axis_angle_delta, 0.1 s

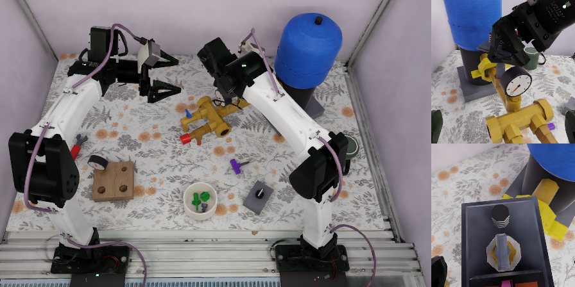R 415 -114 276, 64 -32 -70, -43 -90 1, 92. L 403 76 312, 11 -97 -22, -99 -12 1, 92. Camera -161 4 956, 49 -4 -87, -1 -100 4

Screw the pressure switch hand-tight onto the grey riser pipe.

right position: -0.7 1.9 2.3; rotation: 0.22 -0.29 0.93 6.9; gripper: 9.3
left position: 0.0 0.0 0.0; gripper: 9.3
